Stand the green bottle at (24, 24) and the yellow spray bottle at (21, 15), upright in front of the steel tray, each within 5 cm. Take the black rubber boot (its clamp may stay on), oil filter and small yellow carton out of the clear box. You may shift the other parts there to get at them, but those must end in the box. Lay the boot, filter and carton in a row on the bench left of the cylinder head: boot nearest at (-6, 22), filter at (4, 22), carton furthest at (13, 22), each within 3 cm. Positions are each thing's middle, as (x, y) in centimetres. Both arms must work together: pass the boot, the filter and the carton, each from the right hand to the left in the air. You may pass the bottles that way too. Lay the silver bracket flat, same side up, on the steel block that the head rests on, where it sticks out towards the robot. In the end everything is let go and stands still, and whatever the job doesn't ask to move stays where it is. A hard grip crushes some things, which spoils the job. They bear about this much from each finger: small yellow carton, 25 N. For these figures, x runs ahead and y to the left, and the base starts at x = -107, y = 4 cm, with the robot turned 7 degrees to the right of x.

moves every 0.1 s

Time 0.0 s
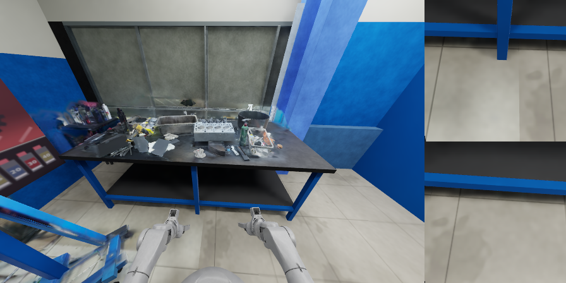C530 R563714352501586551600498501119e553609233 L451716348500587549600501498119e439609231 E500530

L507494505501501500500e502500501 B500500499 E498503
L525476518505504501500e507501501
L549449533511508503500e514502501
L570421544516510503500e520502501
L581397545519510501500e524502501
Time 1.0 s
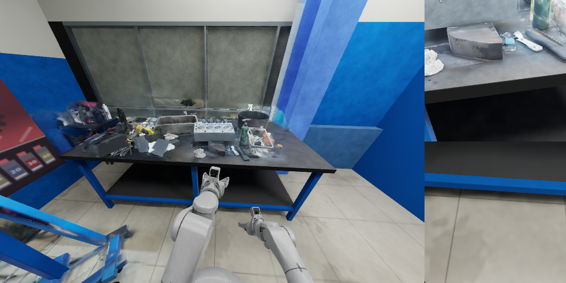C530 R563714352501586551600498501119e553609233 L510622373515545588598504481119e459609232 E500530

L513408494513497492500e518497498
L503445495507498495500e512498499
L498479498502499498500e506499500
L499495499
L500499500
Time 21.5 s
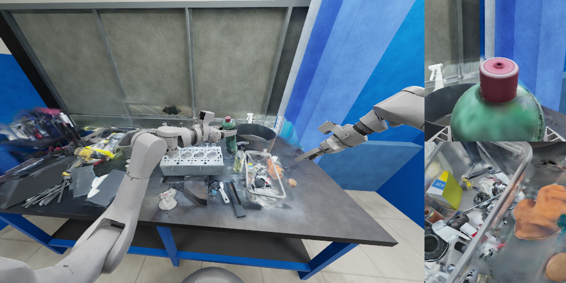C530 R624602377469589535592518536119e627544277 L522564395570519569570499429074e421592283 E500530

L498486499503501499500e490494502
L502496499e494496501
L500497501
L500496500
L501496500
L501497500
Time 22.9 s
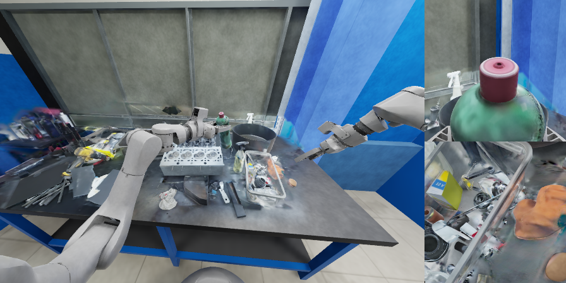C530 R624602377469589535592518536119e627544277 L515561402566517573574500433074e417590284 E500530

L345508603499463502500e481486504
L396505562500477501500e488491502
L377504553500474501500e486490501
L319504558500462500500e481485501
L365503537500472501500e486489501
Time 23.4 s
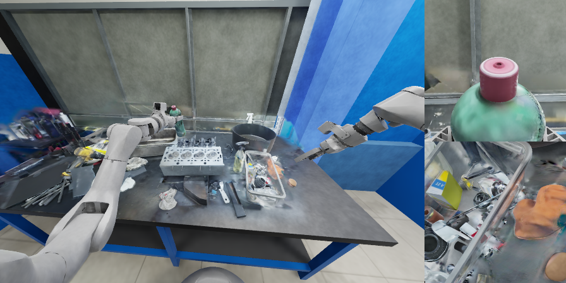C530 R623602377469589534591518536119e627544277 L435563441510517598599501490073e409583285 E500530

L372503518500475501500e487489500
L343503509500469499500e485487500
L387502502500478500500e490491500
L423502495499485500500e493493500
L435503493499487500500e494494500
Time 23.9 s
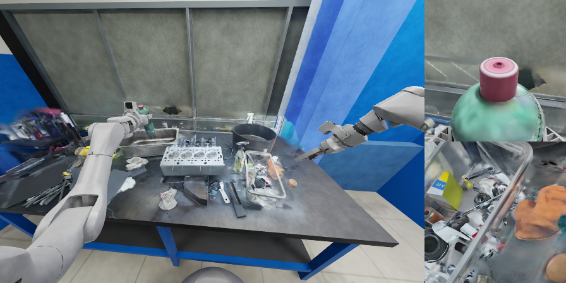C530 R624602377469589535592518536119e627544277 L382564444474518595596500526073e404579285 E500530

L457501494500491500500e496496499
L490502499
L497502500
L498503500
L498503500
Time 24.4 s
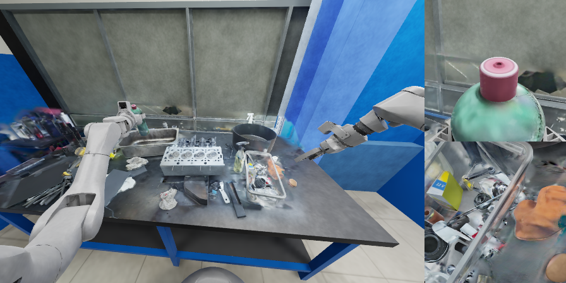C530 R624602377469589535592518536119e627544277 L375564443470517594595500531073e403578285 E500530

L498503500
L499502500
hold
hold
L496512502498500500500e501501501
L490544506494499498500e507503505
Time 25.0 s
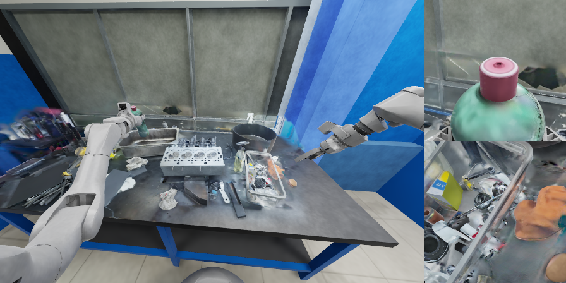C530 R624602377469589535592518536119e627544277 L373568444469520593595500531073e404579285 E500530

L489582510489498495500e516507509
L498612509484499493500e522508513
L513621505483501493500e524508514
L524606501485503494500e521506512
L523570499490503496500e515504508
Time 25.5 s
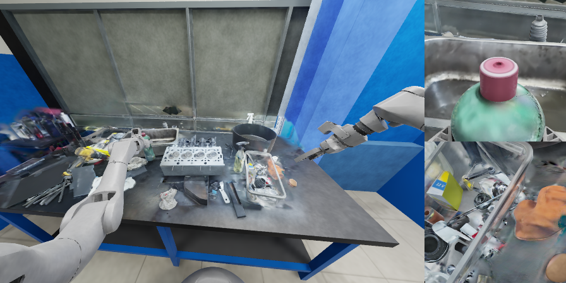C530 R624602377469589535592518536119e627544277 L375619445472545585595500532073e412582290 E500530

L512528500496501498500e507501505
L505505501
L502499501
L502499501
hold
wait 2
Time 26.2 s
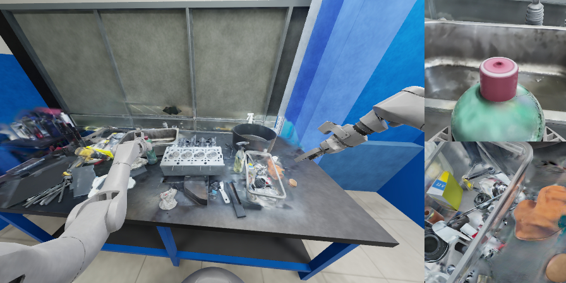C530 R624602377469589535592518536119e627544277 L377624445473547584595500531073e414583290 E500530

L500500500
L500502500
L500502500
L500504500
L500505500
L500505500
L500504500
